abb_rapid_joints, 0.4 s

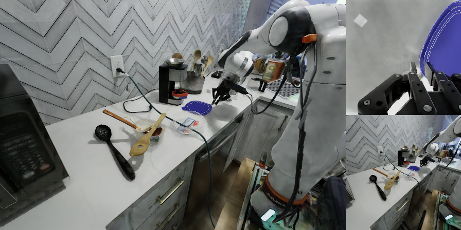R joints -28 12 -22 -119 33 127 -19, 429 -398 46, 28 20 -94, 75 56 34, 21. Camera 153 501 488, 48 -70 -53, -81 -59 5
MoveAbsJ [-28.1,12.1,-22.5,-119.0,33.4,127.4,-18.6], vmax, fine, tool0;
g_MoveTo 21.1;

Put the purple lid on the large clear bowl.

MoveAbsJ [-27.9,14.2,-22.1,-118.2,34.7,128.0,-20.3], vmax, fine, tool0;
g_MoveTo 20.6;
